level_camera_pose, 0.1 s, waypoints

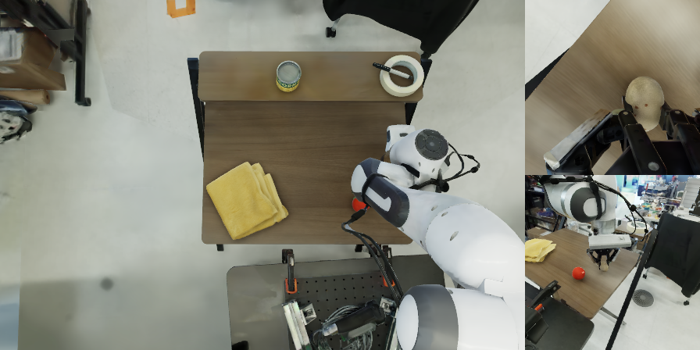R 353 1067 180, 1 100 0, -71 1 -71, 30. Camera 1095, 0 99 16, 100 0 0
R588767295501600500429501429030

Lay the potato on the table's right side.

R589769295500600500429500430000
